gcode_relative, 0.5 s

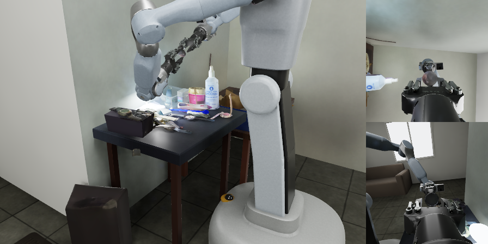R 430 -98 329, 0 95 -31, 99 -4 -13, 54. L 431 -84 321, 0 -95 31, 5 31 95, 44. Camera -276 1160 592, 45 -80 -40, -87 -49 0

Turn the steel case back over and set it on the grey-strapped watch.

T1 G91 G1 X-0.7 Y-14.0 Z5.0 A0.0 B0.1 C0.1 S55.9
T2 G91 G1 X-1.3 Y17.1 Z-8.7 A1.0 B0.6 C0.1 S37.2
